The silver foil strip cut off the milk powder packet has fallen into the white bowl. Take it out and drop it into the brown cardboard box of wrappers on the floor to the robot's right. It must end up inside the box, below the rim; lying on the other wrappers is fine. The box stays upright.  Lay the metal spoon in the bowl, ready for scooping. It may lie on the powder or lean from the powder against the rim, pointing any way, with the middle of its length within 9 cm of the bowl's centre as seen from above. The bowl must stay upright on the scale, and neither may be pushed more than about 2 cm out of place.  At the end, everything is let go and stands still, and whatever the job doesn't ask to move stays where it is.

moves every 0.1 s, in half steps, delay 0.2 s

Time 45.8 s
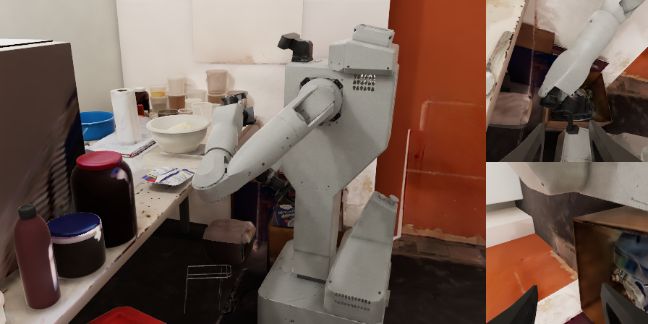C520 R569721729582554481451584523053e593632797 L508618701533553578594475477037e479629558

L444534624468510575500e355250660
L431544633462512571500e365248673
L433540617466510565500e381252654
L421550626462512561500e390252667
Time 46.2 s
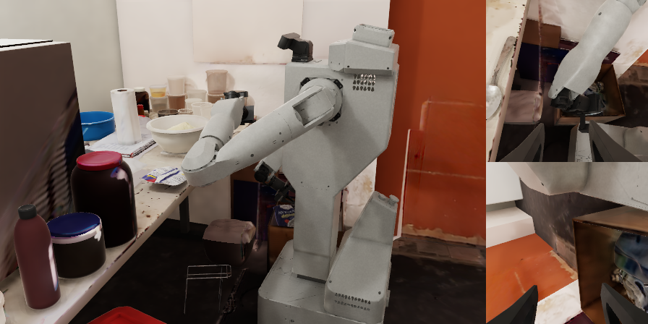C520 R569721729582554481451584523053e593632797 L507619707530559575595482475037e470622566

L424546610464512555500e404258648
L415552616463512552500e414262657
L416550607465512546500e428268648
L415552605464512540500e441276649
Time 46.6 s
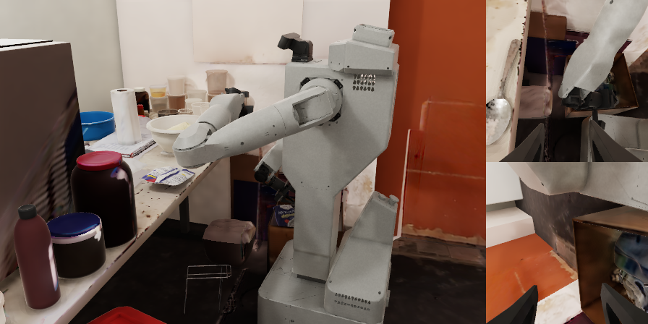C520 R569721729582554481451584523053e593632797 L505621715527566570596490473037e462611575

L414550602464512534500e452288644
L415546594467510531500e463306638
L420540584469510525500e473326625
L428532572474508521500e482350611
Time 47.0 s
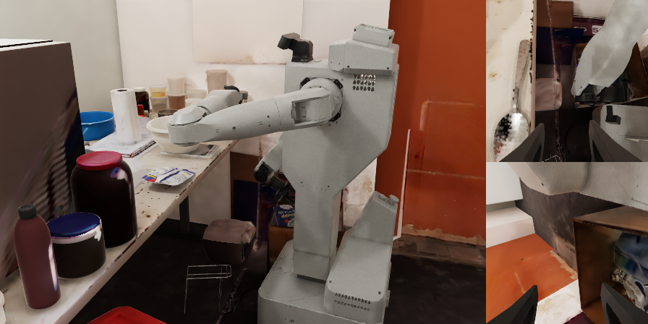C520 R569721729582554481451584523053e593632797 L500626724523575562595496469037e456595587

L438524561479506517500e490378592
L451514550484506513500e495406573
L467504537490504508500e500438554
L485494528497502503500
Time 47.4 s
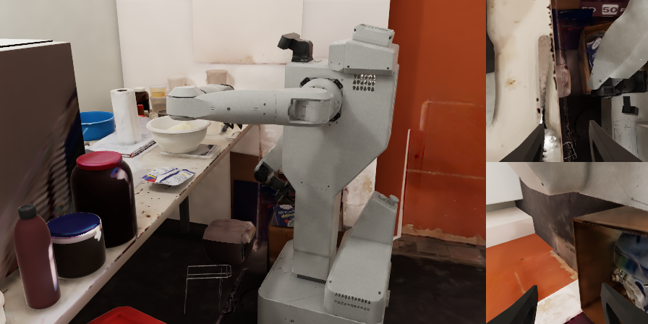C520 R569721729582554481451584523053e593632797 L493632732520583551594498466037e453579599

L500500517497504499500
L496510506
L493504505
hold
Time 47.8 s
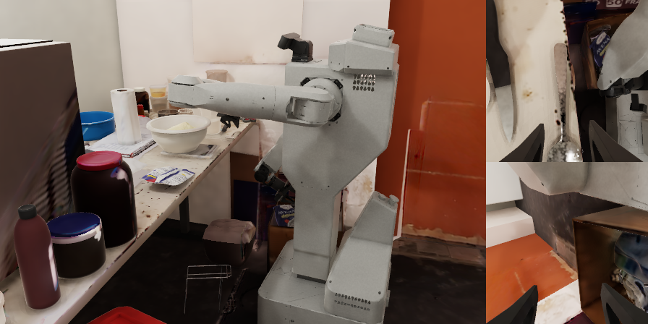C520 R569721729582554481451584523054e593632797 L489632737519586548593499464037e453572606

L505498502
hold
hold
L503502503500500500486
L504504505500500500486
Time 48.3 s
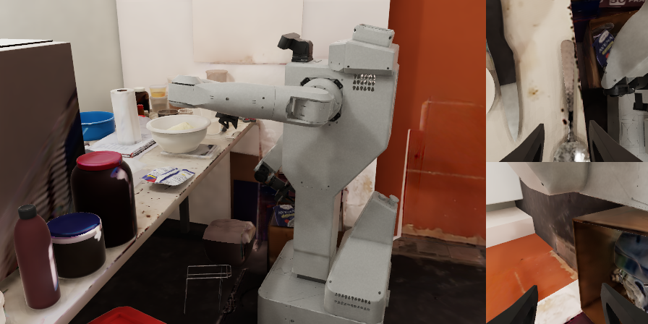C520 R569721729582554481451584523054e593632797 L488633737519586548593499464037e453572607

L507508506500500500493
L509512505
L507512506
L504514505
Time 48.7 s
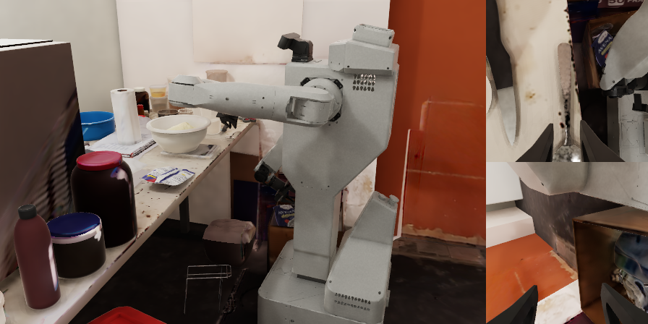C520 R569721729582554481451584523054e593632797 L489633738519586547593499464022e453572608

L505514507
L502512506
L502514506
L502516506
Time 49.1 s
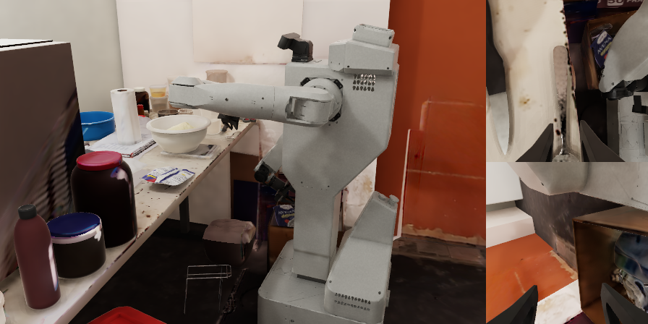C520 R569721729582554481451584523054e593632797 L491635739520586547593499463022e453573609

L500514504
L501516504
L500516504
L500516504
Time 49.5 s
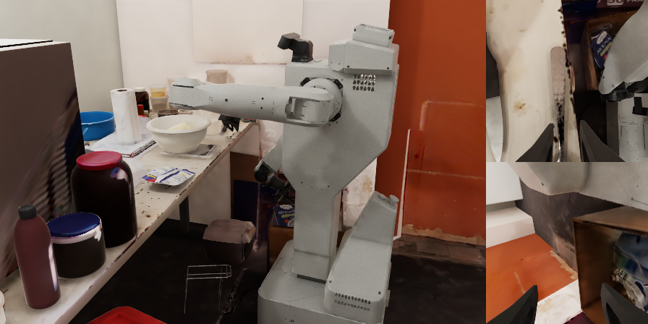C520 R569721729582554481451584523054e593632797 L491637740520586547593499463022e453574610

L499516503
L500516504
L497514503
L500516504
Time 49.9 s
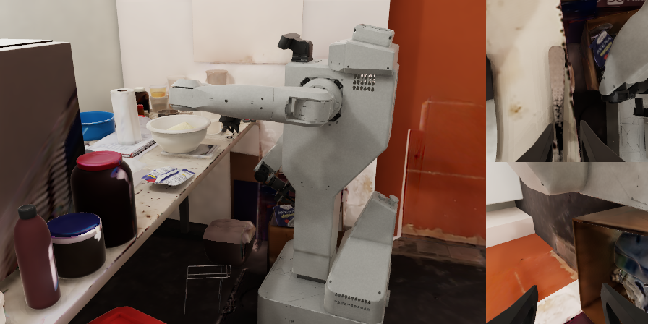C520 R569721729582554481451584523054e593632797 L492639740520586547593498463022e453576611

L500516504
L500516504
L499516503
L499516503
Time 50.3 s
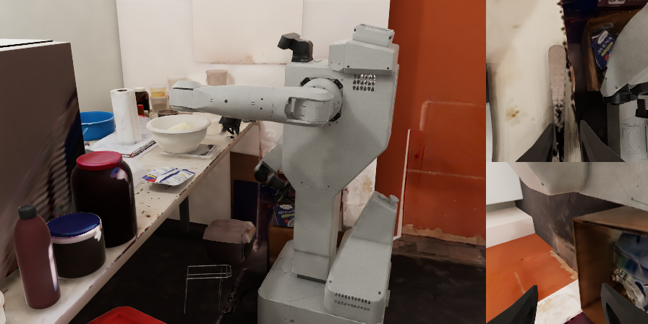C520 R569721729582554481451584523054e593632797 L492642741520586547593498464022e453577612

L500518504e501522502
L500500500
L500500500
hold
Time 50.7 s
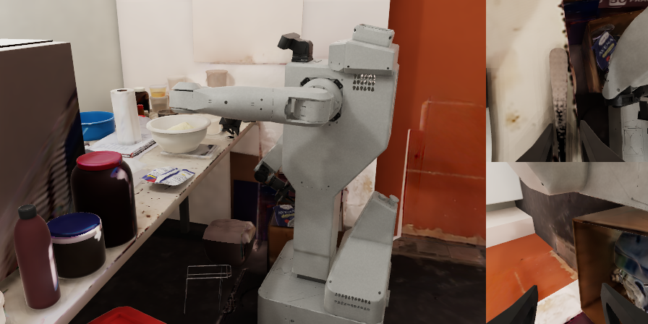C520 R569721729582554481451584523054e593632797 L492642742520585548593499463022e453579612

L497504499
L497502499
L496498500
L494498500
L492500501
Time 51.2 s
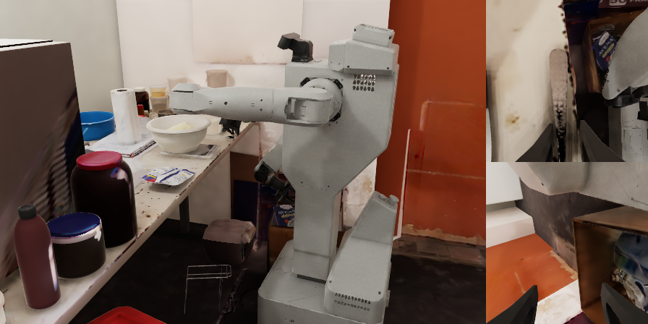C520 R569721729582554481451584523054e593632797 L492642742520586548593499464022e453579613

L496500501503500501478
L498500501502502499478
L500500500500500500492
L499500498500500500494
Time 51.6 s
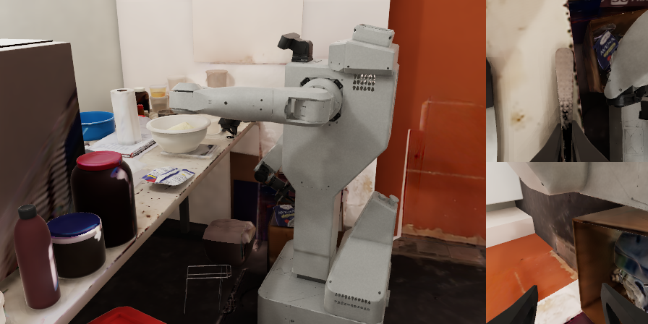C520 R569721729582554481451584523054e593632797 L491642742519586548593499464009e453579613

L500500500500500500494
L500500500500500500494
hold
hold
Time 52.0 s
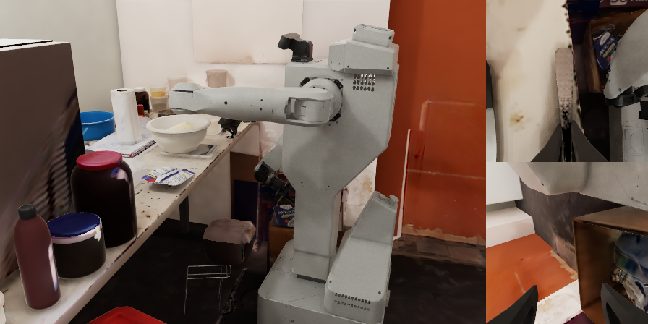C520 R569721729582554481451584523054e593632797 L491642742520586548593499464008e453579612

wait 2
L493480488
L488460477
L480424465501502502494
L461398456501502504494
L450386456502502506494
L446386461503504507494
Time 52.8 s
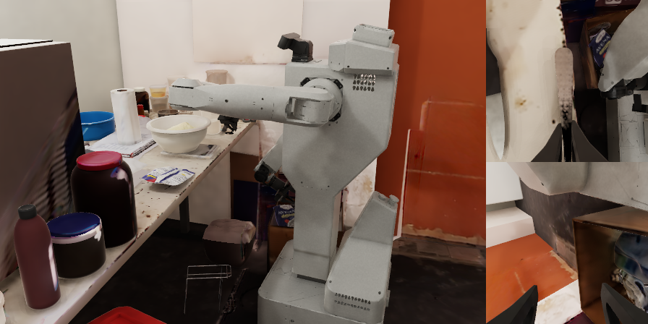C520 R569721729582554481451584523054e593632797 L490634738521586547592498462008e453573608

L442394459502504506494
L438400454501504504494
L435424455503502503494
L433446458504500505494e511484442
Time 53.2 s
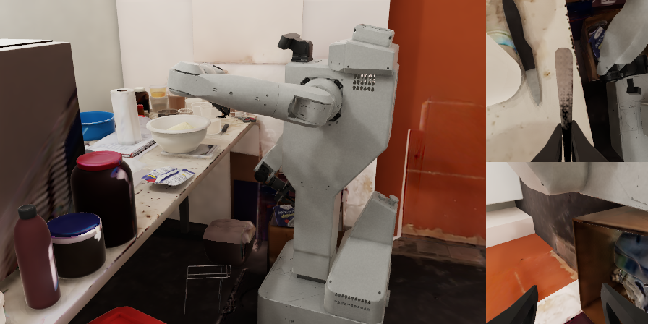C520 R569721729582554481451584523054e593632797 L482613729521586546590500457008e454560597

L442462457503502503494e509500447
L462480470
L458484470502500499494
L449484460503502501494
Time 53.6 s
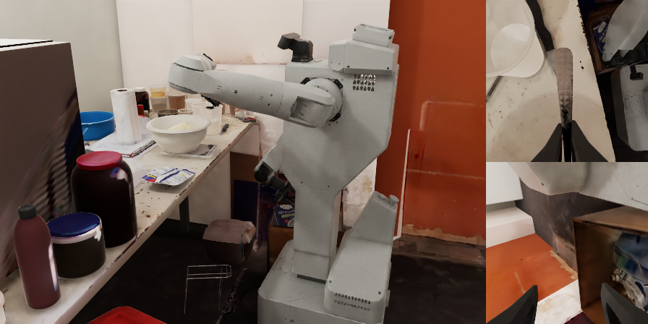C520 R569721729582554481451584523054e593632797 L471603721520586547589503455008e457555587

L438482454505502502494e508520449
L452484466e502530462
L452496466504500499494
L450510456
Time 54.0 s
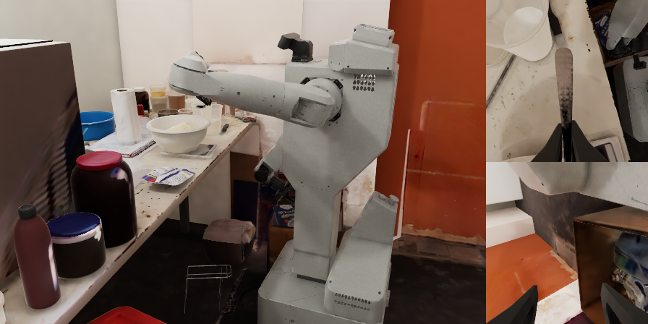C520 R569721729582554481451584523054e593632797 L464600715521586547588505453008e458555581

L442502452503502501494e506534461
L457492468e503538471
L451496464504500499494
L449514454501502497494
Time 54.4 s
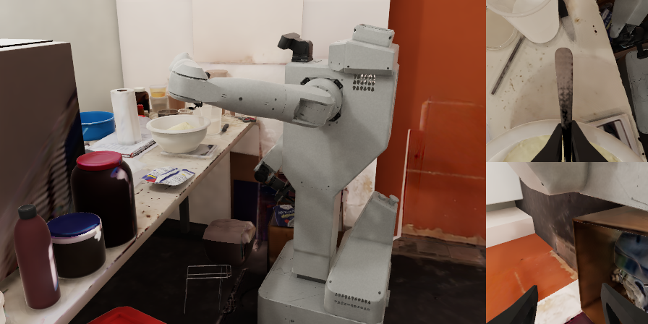C520 R569721729582554481451584523054e593632797 L453599707521585548587506452008e459559574

L439504451e506534467
L458496465503500501494e504538477
L454508465504500499494
L449526460501504497494
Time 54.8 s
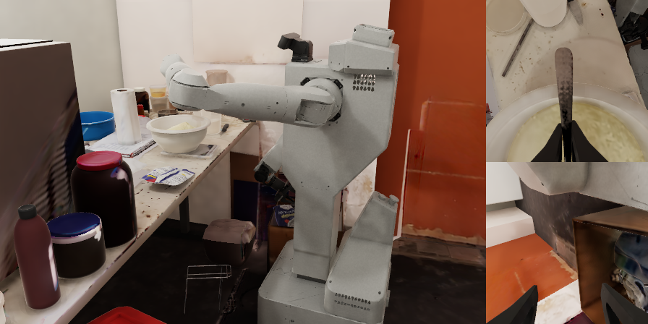C520 R569721729582554481451584523054e593632797 L444599699521584549586507450008e460564568

L444522458502504499494
L455510469e503532486
L468516480503500501494e501540491
L480532493502504499494
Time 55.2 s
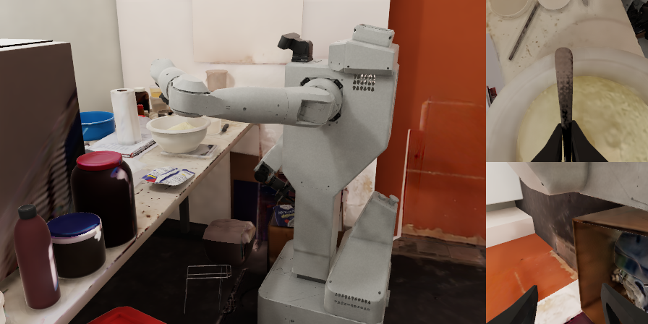C520 R569721729582554481451584523054e593632797 L435602692523584550585508448008e461568565

L484546493
L485532495500502500494
L487516499
L489510500503502501494e499520503
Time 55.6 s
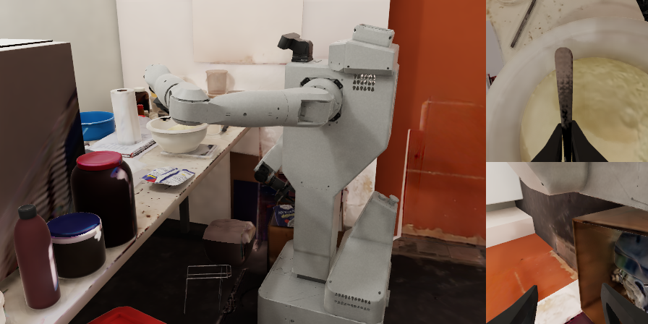C520 R569721729582554481451584523054e593632797 L430608689523583550584508447008e461574564

L489510500e499522503
L490518497502502499494
L494522496
L493516499
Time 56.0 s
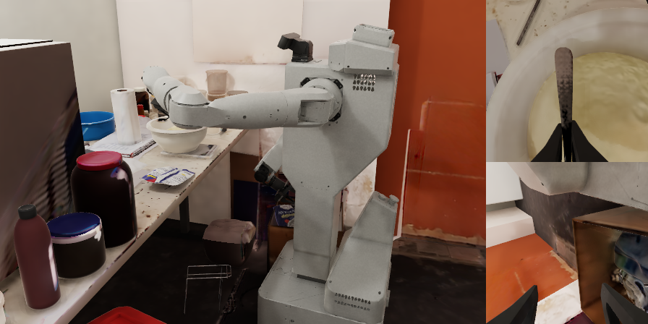C520 R569721729582554481451584523054e593632797 L428608690522583552584511447008e461576564

L496508500
hold
hold
hold
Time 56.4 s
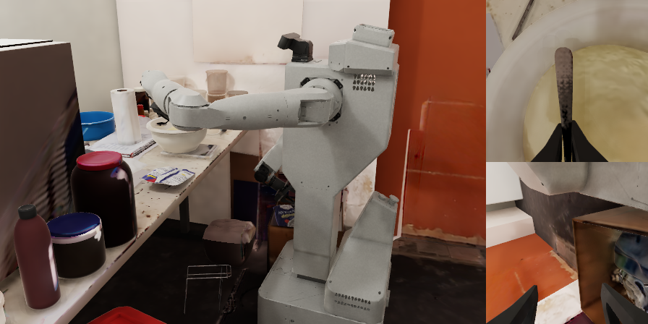C520 R569721729582554481451584523054e593632797 L427612689523583551584510446008e461578564

L501504502
L501506504
L504510505
L507512506
L507512506
L506512504
L506514504
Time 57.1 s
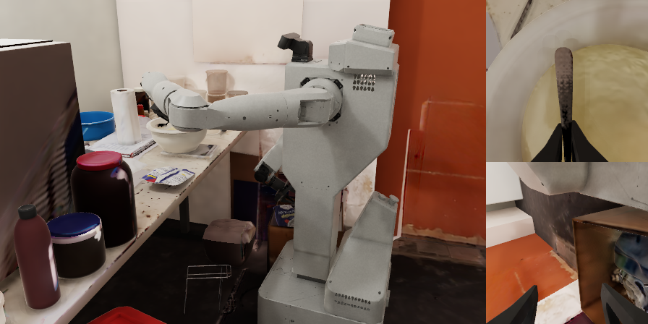C520 R569721729582554481451584523054e593632797 L427614689523583551584510446008e461579564

L505516502
L503516501
L503514501
L501514502
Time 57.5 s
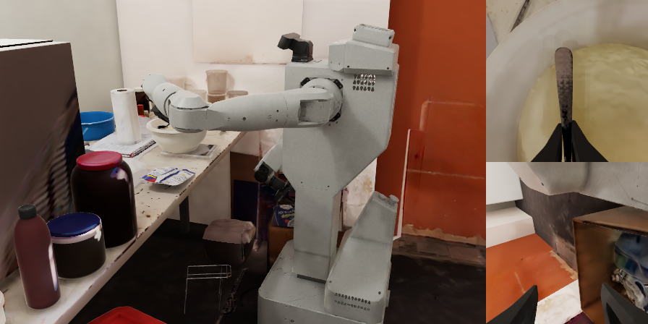C520 R569721729582554481451584523054e593632797 L428616690523583551584510446008e461579564

L503514501
L502516499
L504520499e500518500
L500500500
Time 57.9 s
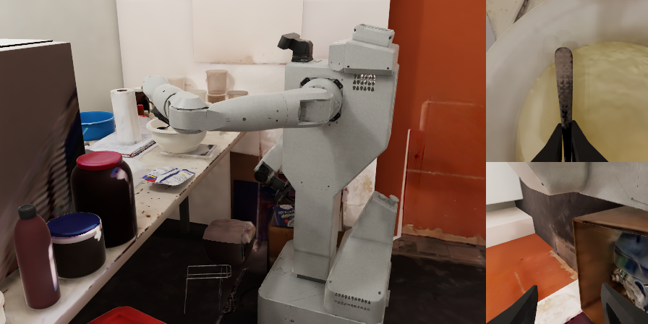C520 R569721729582554481451584523054e593632797 L427617690523583552584510446008e461580564

L500500500500500500494
hold
hold
hold
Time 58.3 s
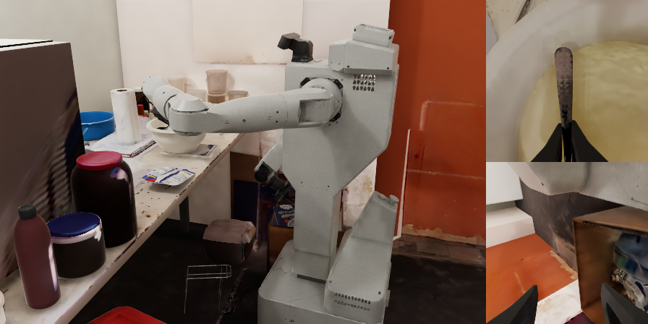C520 R569721729582554481451584523054e593632797 L427617691522582552583512446008e461582564

hold
L500498500
L502498499500500500514
L500500500500500500512
L502500499500500500509
L504502499
L504502499
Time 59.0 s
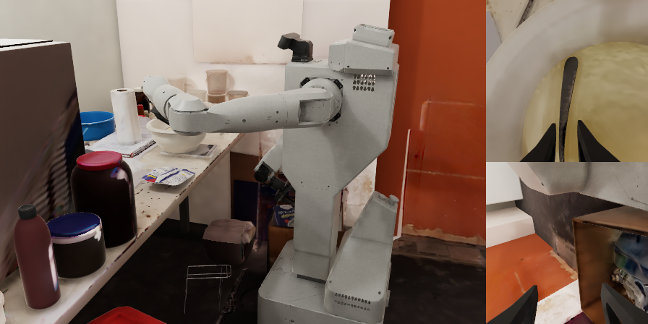C520 R569721729582554481451584523054e593632797 L426617691521582553583513446018e461582564

L504502499
L504494499
L504484499
L501466497
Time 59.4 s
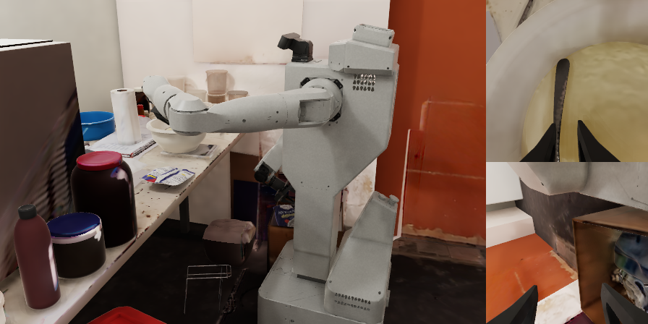C520 R569721729582554481451584523054e593632797 L426617691521582552583513446018e461581564

L497452499
L489434494503498501528
L481420486503498503528
L477416479501498504515
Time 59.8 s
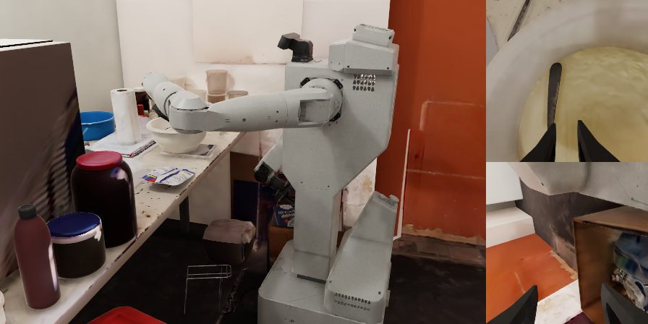C520 R569721729582554481451584523054e593632797 L428614690524583551583510445018e461580564

L474416474
L474416472e504482490
L474416472503496503500e505484491
L480450482503496503500
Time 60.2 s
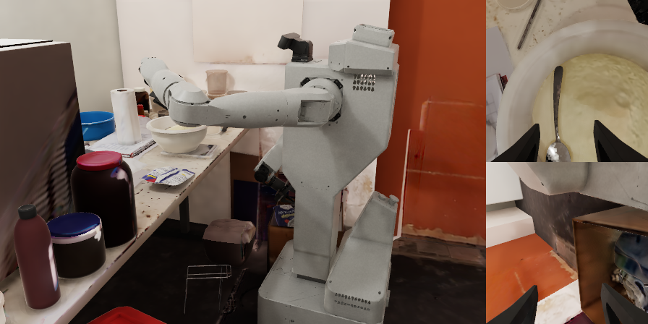C520 R569721729582554481451584523054e593632797 L427597686525583550582510444045e461574564

L488488492
L490500497
L491500499
L492496501
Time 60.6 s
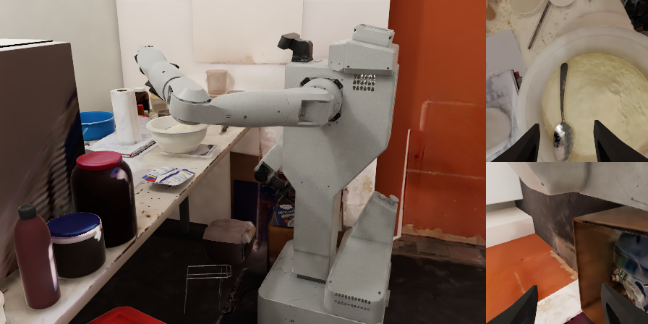C520 R569721729582554481451584523054e593632797 L425589683523583551583511445045e461572563

L496496500
hold
hold
hold
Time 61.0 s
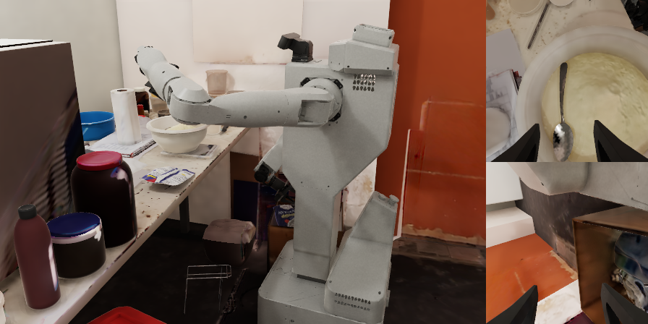C520 R569721729582554481451584523054e593632797 L425589683523583551583511445045e461572563

hold
hold
hold
hold
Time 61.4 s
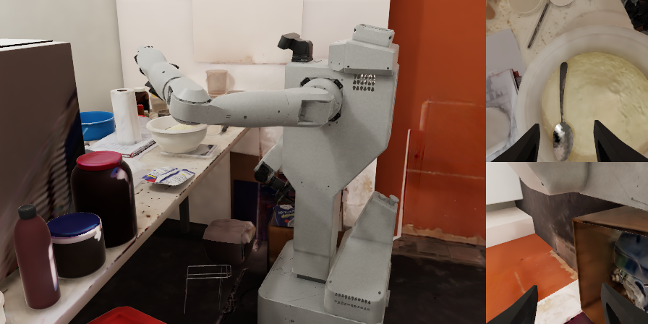C520 R569721729582554481451584523054e593632797 L425589683523583551583511445045e461572563

hold
hold
hold
hold
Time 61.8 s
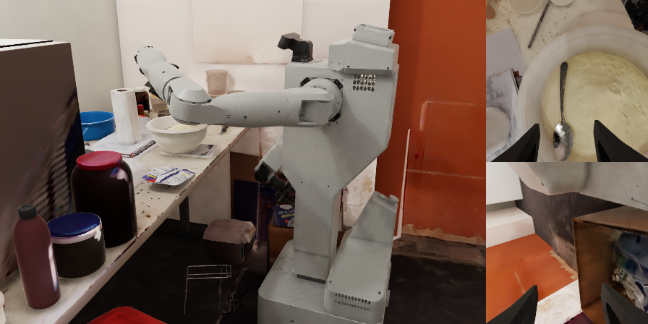C520 R569721729582554481451584523054e593632797 L425589683523583551583511445045e462572563

done
